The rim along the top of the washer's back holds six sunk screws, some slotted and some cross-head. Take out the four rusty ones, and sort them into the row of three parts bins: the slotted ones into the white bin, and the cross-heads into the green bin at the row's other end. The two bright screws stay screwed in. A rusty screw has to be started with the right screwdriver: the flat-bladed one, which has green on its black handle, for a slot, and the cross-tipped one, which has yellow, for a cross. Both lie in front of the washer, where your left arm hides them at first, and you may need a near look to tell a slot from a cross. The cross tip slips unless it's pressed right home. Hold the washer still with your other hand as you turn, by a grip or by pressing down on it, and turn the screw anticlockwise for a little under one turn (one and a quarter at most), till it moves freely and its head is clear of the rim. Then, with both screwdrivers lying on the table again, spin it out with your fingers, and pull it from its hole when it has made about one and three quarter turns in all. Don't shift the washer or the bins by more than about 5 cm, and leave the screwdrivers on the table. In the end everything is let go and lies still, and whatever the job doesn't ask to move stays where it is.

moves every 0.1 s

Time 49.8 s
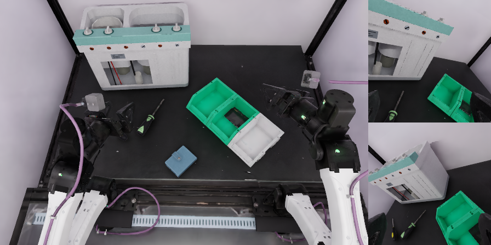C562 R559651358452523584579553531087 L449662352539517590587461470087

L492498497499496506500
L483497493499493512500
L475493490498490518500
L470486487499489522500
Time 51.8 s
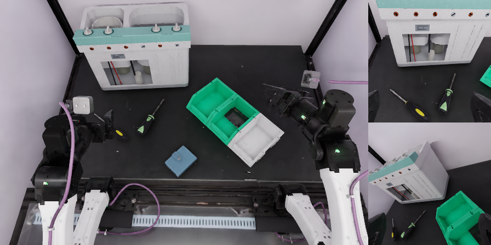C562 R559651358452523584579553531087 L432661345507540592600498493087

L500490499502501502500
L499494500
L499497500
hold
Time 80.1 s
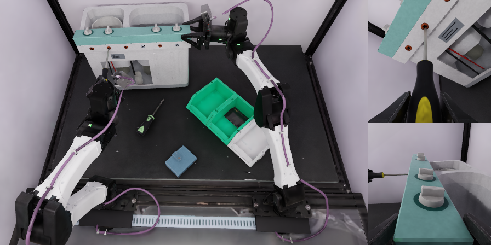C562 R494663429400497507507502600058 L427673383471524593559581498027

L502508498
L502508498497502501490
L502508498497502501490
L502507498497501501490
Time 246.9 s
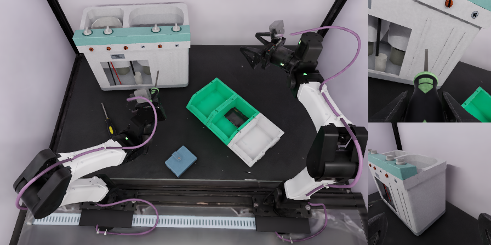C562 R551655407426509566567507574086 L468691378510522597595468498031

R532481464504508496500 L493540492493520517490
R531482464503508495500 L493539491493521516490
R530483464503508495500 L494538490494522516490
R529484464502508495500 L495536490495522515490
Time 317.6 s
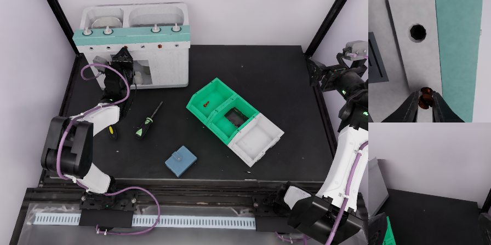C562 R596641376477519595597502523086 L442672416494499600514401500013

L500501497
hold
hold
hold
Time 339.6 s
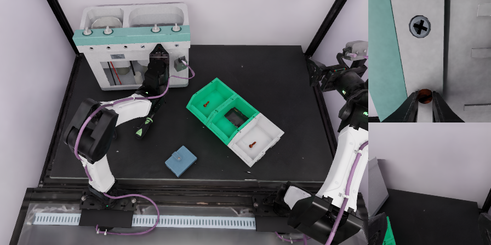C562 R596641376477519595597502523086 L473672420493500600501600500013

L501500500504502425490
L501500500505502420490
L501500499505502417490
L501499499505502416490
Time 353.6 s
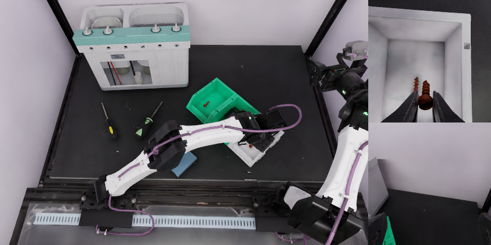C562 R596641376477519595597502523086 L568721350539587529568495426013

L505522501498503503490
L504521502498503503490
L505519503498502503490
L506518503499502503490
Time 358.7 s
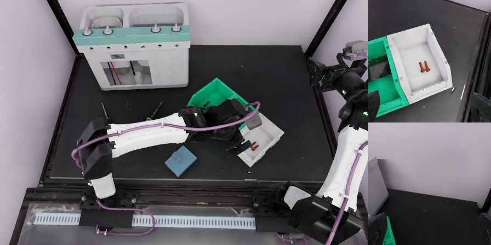C562 R596641376477519595597502523086 L544689340566571524535500406086

hold
hold
hold
hold
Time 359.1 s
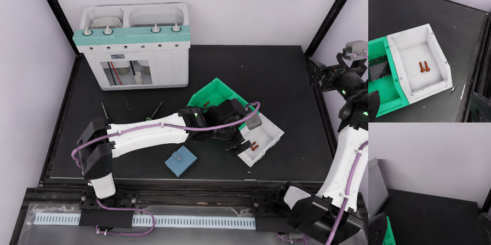C562 R596641376477519595597502523086 L544689340566571524535500406086

hold
hold
hold
hold
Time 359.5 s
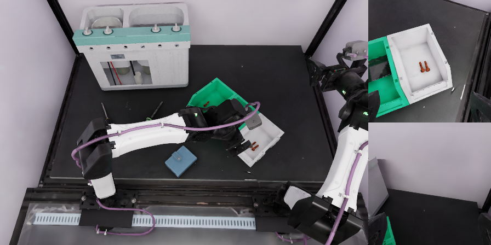C562 R596641376477519595597502523086 L544689340566571524535500406086

done
